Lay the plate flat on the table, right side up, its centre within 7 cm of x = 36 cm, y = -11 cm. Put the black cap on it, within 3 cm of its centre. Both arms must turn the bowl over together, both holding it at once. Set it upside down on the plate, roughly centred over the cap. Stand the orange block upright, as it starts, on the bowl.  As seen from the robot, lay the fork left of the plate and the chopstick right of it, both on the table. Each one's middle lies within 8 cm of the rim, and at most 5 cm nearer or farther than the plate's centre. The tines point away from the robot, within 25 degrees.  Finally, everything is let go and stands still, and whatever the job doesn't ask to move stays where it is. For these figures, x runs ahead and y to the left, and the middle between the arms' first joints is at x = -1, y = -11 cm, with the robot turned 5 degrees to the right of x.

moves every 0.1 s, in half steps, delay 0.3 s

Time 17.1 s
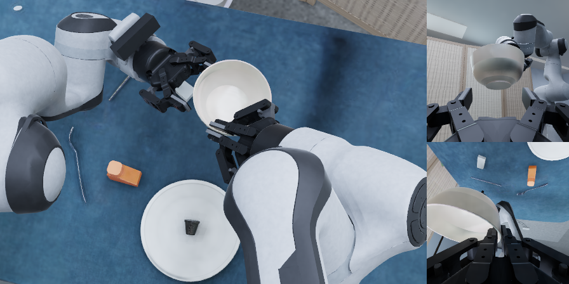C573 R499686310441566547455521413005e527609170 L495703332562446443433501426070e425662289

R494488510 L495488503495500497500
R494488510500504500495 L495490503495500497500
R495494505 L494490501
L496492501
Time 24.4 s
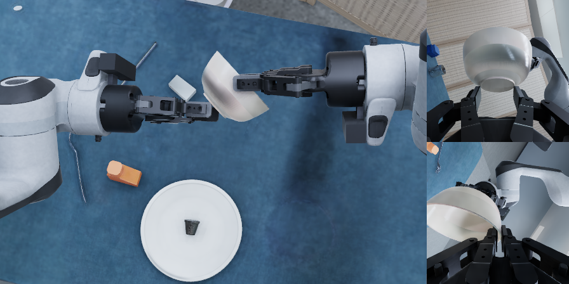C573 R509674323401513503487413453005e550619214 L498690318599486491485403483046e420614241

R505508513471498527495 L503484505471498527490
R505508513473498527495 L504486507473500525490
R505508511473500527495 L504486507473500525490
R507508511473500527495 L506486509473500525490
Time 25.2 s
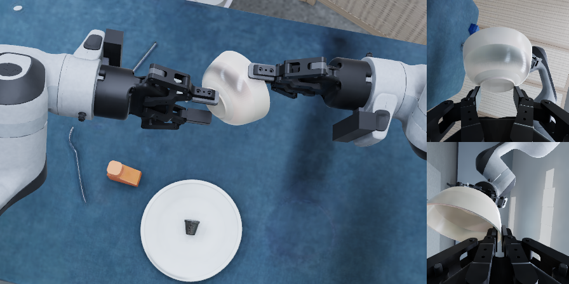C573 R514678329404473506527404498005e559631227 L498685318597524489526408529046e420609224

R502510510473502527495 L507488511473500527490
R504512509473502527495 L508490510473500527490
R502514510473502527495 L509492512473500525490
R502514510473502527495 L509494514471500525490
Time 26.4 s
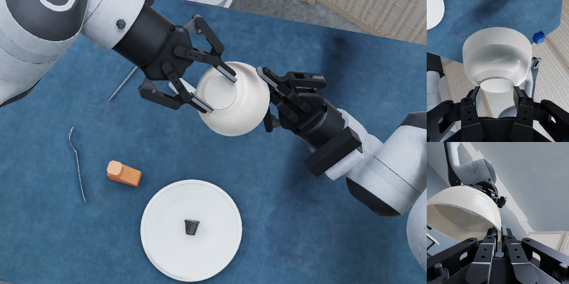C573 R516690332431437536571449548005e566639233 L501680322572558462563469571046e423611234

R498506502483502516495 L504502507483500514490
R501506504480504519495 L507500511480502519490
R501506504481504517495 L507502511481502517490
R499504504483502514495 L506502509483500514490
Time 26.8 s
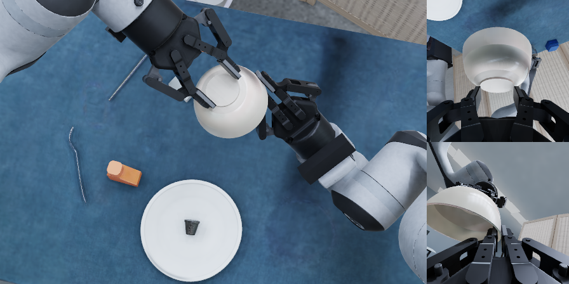C573 R516693331440434545577467555005e566639233 L502679323564561453566489575046e425614242

R499500504490502508495 L501502506490500508490
R501494506 L501502504
R504492507
R503494505
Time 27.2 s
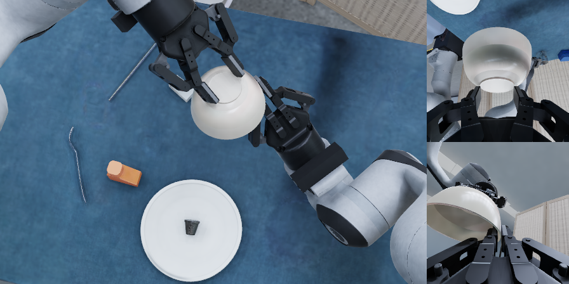C573 R515694331445434552579479557005e566639232 L503679324559561447566502575046e426617248

R503496505 L500504502
R501494506 L500504502
R501494506 L500504502
R501496504 L500504500
R501496504 L500504500
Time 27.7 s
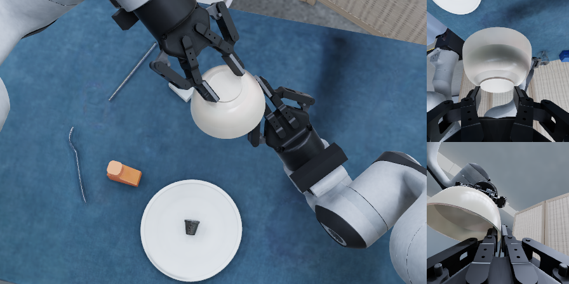C573 R515694331445435552579479557005e566638232 L503679324559561447566501575046e426617248

R501496504 L500504500
R500496502 L500504498
L500506498
L500506498
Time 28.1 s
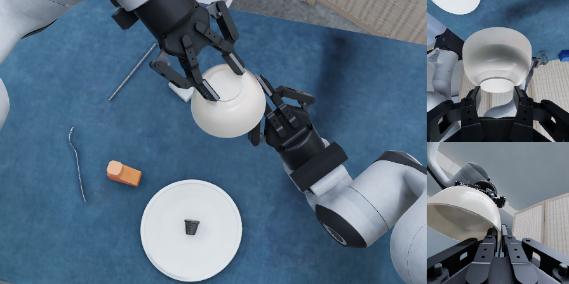C573 R516694332445435552580479557005e567638232 L503679325559561447566501575046e426617248

R500498502500500500525 L500506498
R500498502500500500525 L500506498
R502498500500500500523 L500506498
R503504495500500500514 L498502502
R501506494500500500506 L497500505
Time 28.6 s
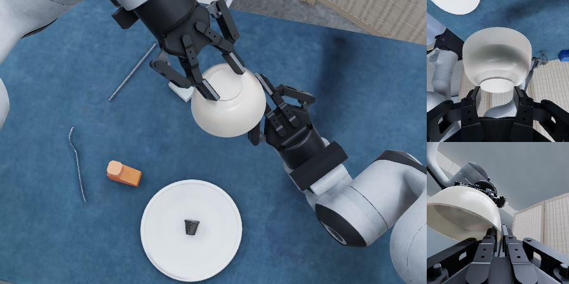C573 R515693333446435553580479556020e566638232 L504679324559561447566501575046e426617248

R499502496 L497500505
hold
hold
hold
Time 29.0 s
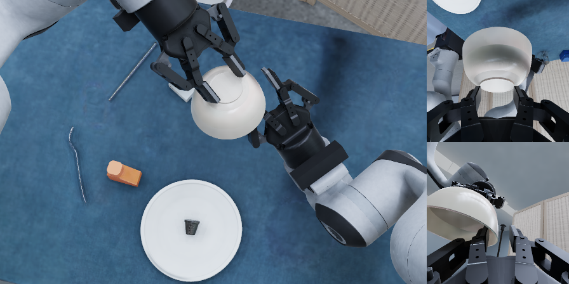C573 R516693332446435553580479556030e566638232 L503680324559561447566501575046e426617248

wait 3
R516518482
R535538465497500497500
R547548454
R532526470
R521506477489500488500 L499504496
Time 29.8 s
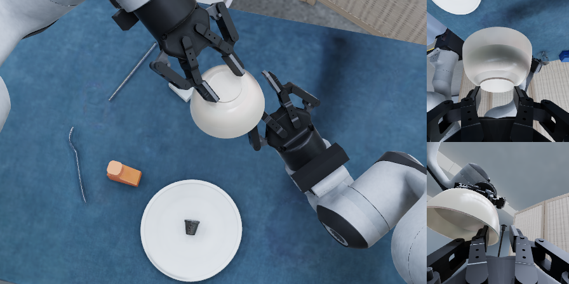C573 R520699328445436553580479557030e568639231 L503680324559561447566501575046e426617249

R524500472479500478500 L499510494
R542494458477498470500 L494528481500494502490
R544496457479496470500 L489544472503488503490
R533504472486490466500 L488550464502486502490
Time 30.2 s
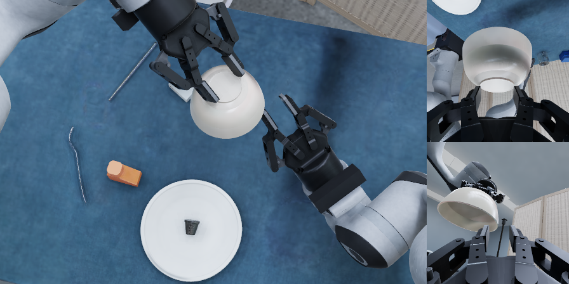C573 R527701322438448559577475559030e568634225 L503681324559561447566502575046e426616246

R526500478494488464500 L490546465502488500490
R525500484500484465500 L491546469502488502490
R523502485501484467500 L491546469502488502490
R520502487503482467500 L490544465502488502490
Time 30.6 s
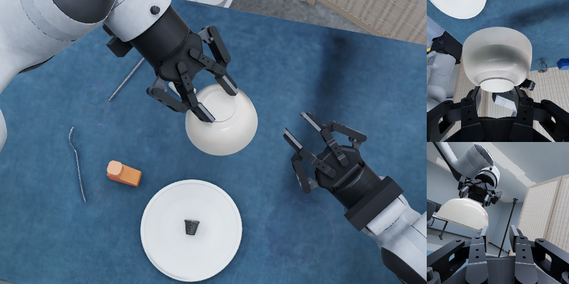C573 R533701316425467558567464565030e564624215 L501690318562563452560502580046e425614241

R518500490505482466500 L489546468502488502490
R517500494507480468500 L489546470502488502490
R515502495507480468500 L491546467502488502490
R515502495507480468500 L491546467502488502490
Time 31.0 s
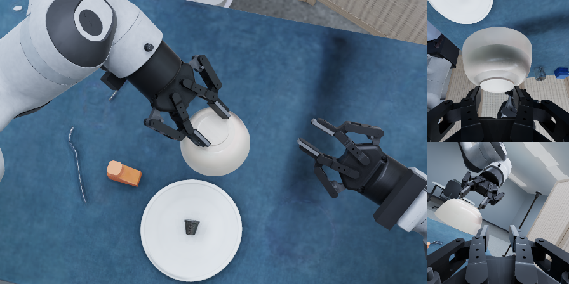C573 R538702313413486547546447571030e562621212 L498700312564565458553502585046e424611234

R516500496507480468500 L491546467502488502490
R516500496509480467500 L491546467502488502490
R516502496509482469500 L491546469502488502490
R515500495507482470500 L491546467502488502490
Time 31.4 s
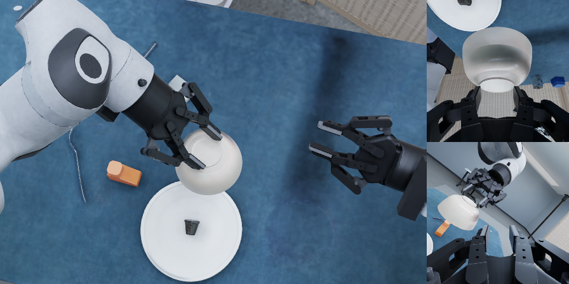C573 R542702312405508530517433572030e561620211 L496712305566567465545502589046e423610228

R517500494507480468500 L491546469502488502490
R516500496509480467500 L489546470502488502490
R516500496509480469500 L489546470502488502490
R515502495509482469500 L491546467502488502490
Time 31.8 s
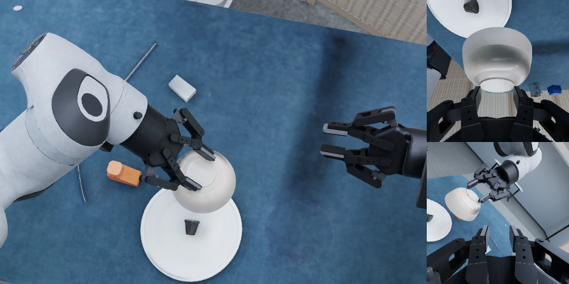C573 R545702311406529517490427568030e559619210 L494722299567568471538501593046e423609224

R518500496509482467500 L491546467502488502490
R516498496509482467500 L491546467502488502490
R516498496509480469500 L489546470502488502490
R518500496509480469500 L489548472502488502490
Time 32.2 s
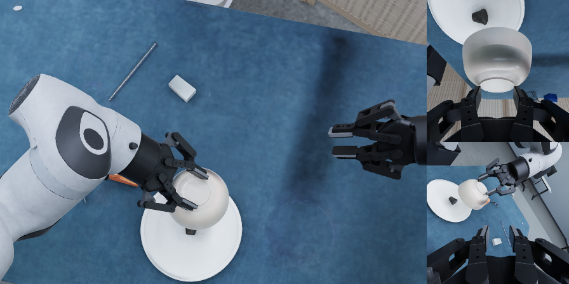C573 R548703310412547508466427560030e557618209 L492731294568569477531501595046e423609222

R518500496507482468500 L490550474500490502490
R516498496509482467500 L494554481500492502490
R514498497509480469500 L497556488502494502490
R518500496509480469500 L499556494
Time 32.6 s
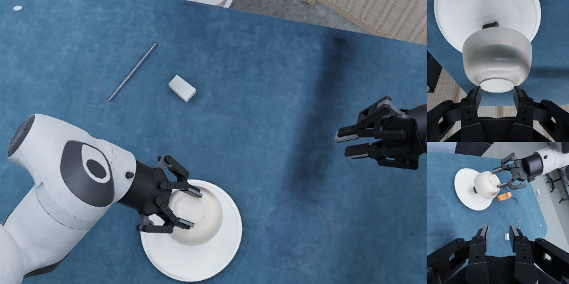C573 R552703309427569498439436547030e554616208 L489742287569571483523501597046e425609225

R518502496510482471500 L501554496
R508500498506490482500 L500534502
R507500496506490480500 L501524504
R516502498508484472500 L500522500
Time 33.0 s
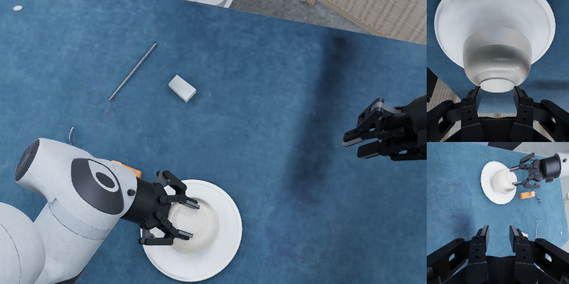C573 R556703308443582494422448533030e550615206 L489752286568571485522500598046e427611231

R508496498506490480500 L500520498
R505496497506490482500 L500512500
R520502496509484475500 L502502502
R518500496511480467500 L500502498500498500520
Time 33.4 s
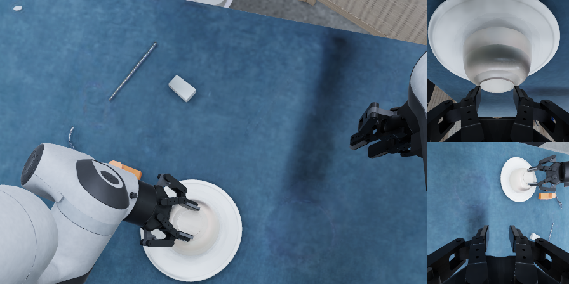C573 R557702308457590493412459524030e547613203 L489757286568571485522500598046e428613237

R507496496509482469500 L500502498500498500520
R509500496506490482500 L500502498500500500520
R512502497506490482500 L500502498500500500514
R516500498509486475500 L500502498498500500505
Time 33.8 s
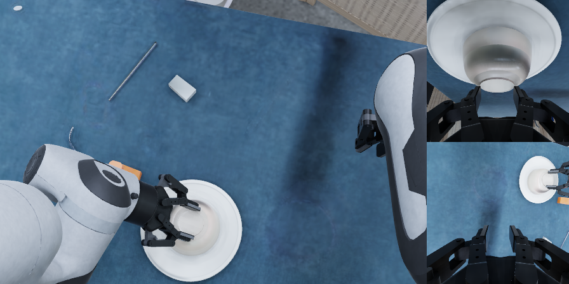C573 R561702307477597494403477509030e544612199 L489757286569571485521500598052e429613238

R505498497508490480500
R503498495506490482500
R516500498508488480500
R508500498505492487500
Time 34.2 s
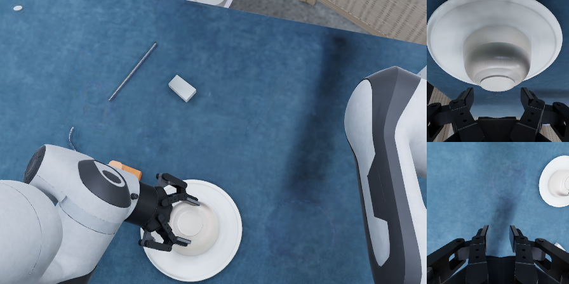C573 R564702307492600497400492498030e541611195 L489758286569571485521500598066e429613238

R497500497
hold
hold
hold
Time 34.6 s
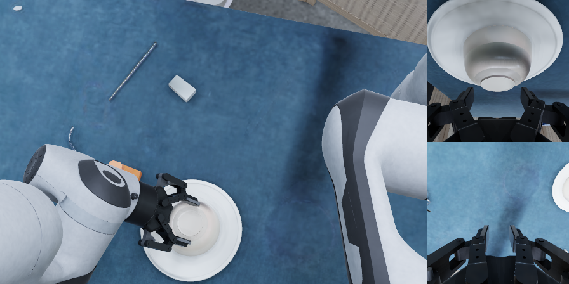C573 R565702306500600499400500493030e540610193 L489758286569571485521500598066e429613238

hold
L490452502
L484404504
L464402514504500509488
L453444517504500520488
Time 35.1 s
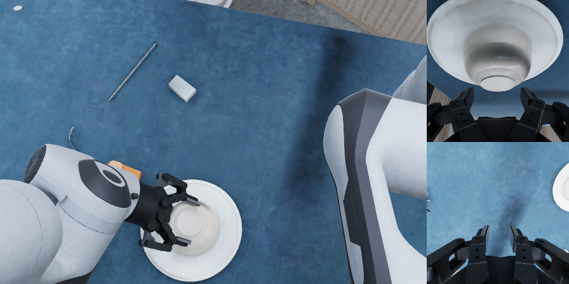C573 R565702307500600500400500493030e540610193 L489756286568571484521501598066e428612234

L446494533507502529491
L444504543507504533500
L442508544508504537500
L444512541508504537500
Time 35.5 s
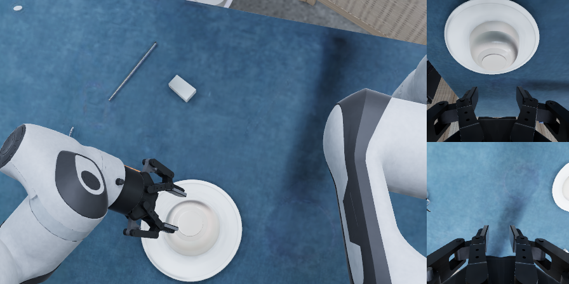C573 R565702307499600500400499493030e540610193 L478742292556582488522499597054e423609220

L469508525505502521500
L469508525505502521500
L455510535509504529500
L465506528507502523500
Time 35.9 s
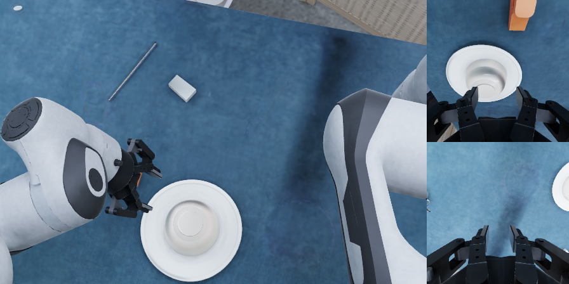C573 R565702307499600500400499493030e540610193 L469744300537592491525500597054e423609221

L474508522504500518500
L468508524505502521500
L462508531507502523500
L481504517503500512500
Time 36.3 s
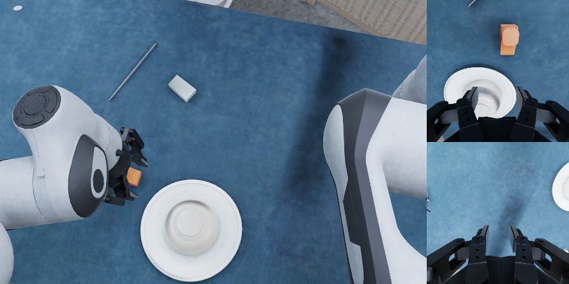C573 R565702307499600500400499493030e540610193 L463745305524597494527500596054e424609223

L486504511502500510500
L484502512503502512500
L483502516505502513500
L487504513504500509500
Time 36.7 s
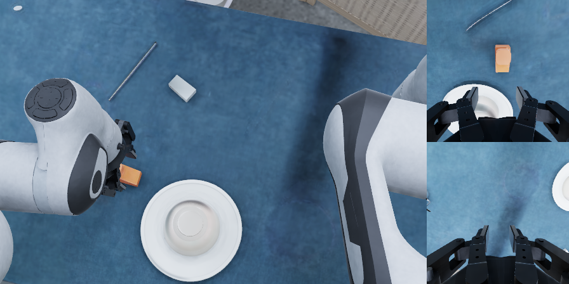C573 R565702307499600500400499493030e540610193 L457747309512599496528500596054e424609225

L490504508504500507500
L490502510502500508500
L490502510502500508500
L490502510502502508500
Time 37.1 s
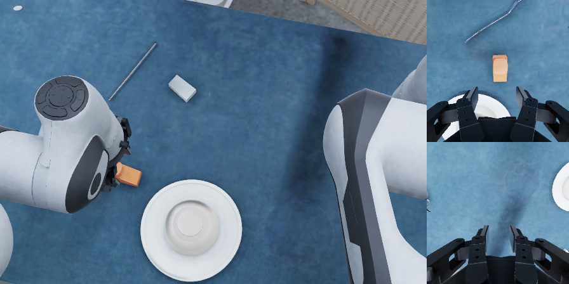C573 R565702307499600500400499493030e540610193 L454747311504600499528500596054e424610227

L493502506
hold
hold
hold
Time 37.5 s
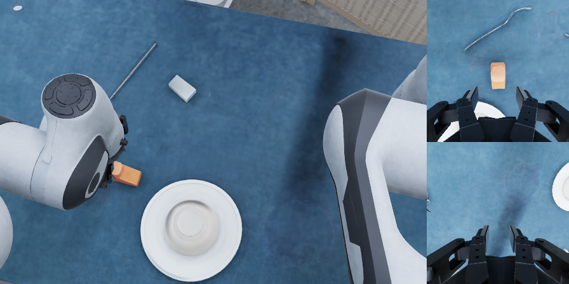C573 R565702307499600500400499493030e540610193 L451748313499600500529500596054e424610229

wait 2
L498530500500496500500
L496560501
L495580503500496500500
L497550505
L497542505
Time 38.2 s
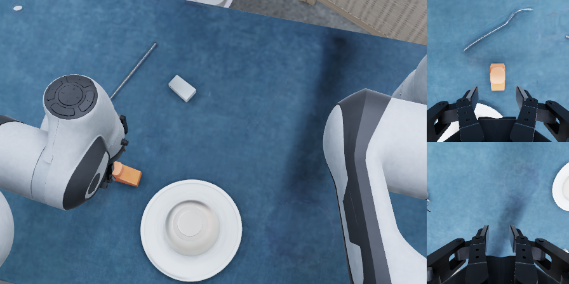C573 R565702307499600500400499493030e540610193 L451753313499600499527501596054e424611232

L498552502
L498562500
L499540504
L499510506
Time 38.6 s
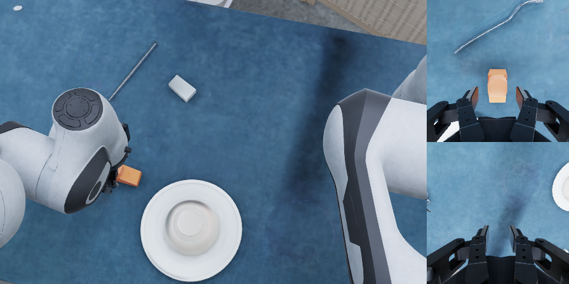C573 R565702307499600500400499493030e540610193 L451765313499600499526501597054e424615244

L500500502
L498504498
L496502499500500500460
L498502500500500500460
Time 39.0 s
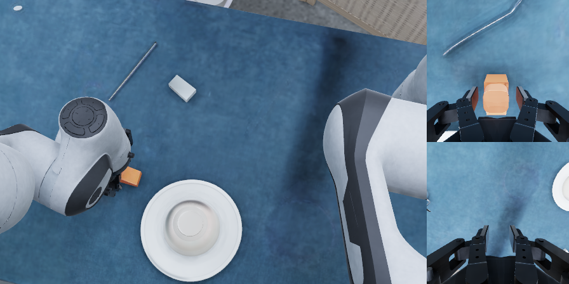C573 R565702307499600500400499493030e540610193 L451771314500600500526500597054e424618251

L500500500500500500460
L500500500500500500460
L500500500500500500468
L500500500500500500472
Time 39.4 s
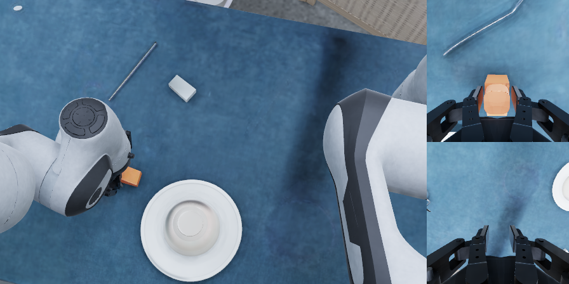C573 R565702307499600500400499493030e540610193 L451771314500600500526500597032e424618251

L500500500500500500472
L500500500500500500472
hold
hold
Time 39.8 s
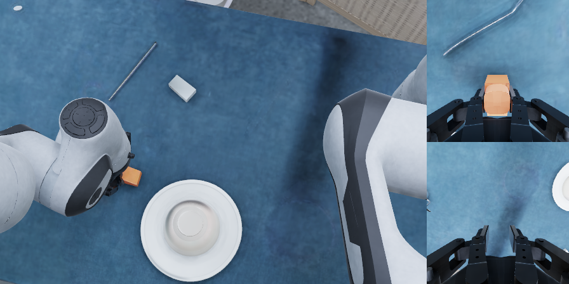C573 R565702307499600500400499493030e540610193 L451771314500600500526500597028e424617248

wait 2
L500460500
L500420500
L499422496
L496458493
L499502496
L498502500
hold
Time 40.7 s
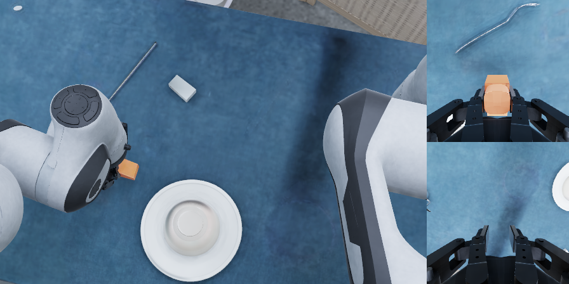C573 R565702307499600500400499493030e540610193 L451759313500600500526500597028e424613239

hold
hold
hold
L523492483
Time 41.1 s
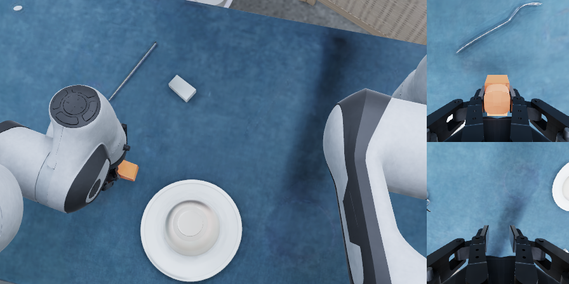C573 R565702307499600500400499493030e540610193 L451759314500600500526500597028e424613238

L547484465
L563480453
L538486469
L531488475
L540488468
